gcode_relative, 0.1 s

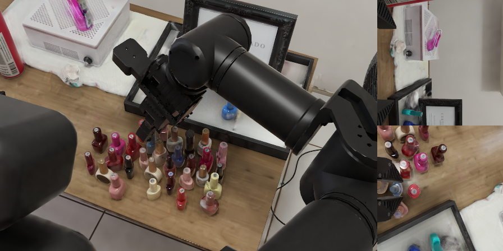R 438 4 78, 13 28 -95, 90 -43 0, 24. L 382 240 144, 96 -13 -25, -13 -99 0, 108. Camera -41 -225 871, 54 17 -83, 32 -95 2

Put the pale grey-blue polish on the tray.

T1 G91 G1 X0.3 Y0.2 Z-2.3 A0.0 B0.0 C0.0 S24.1
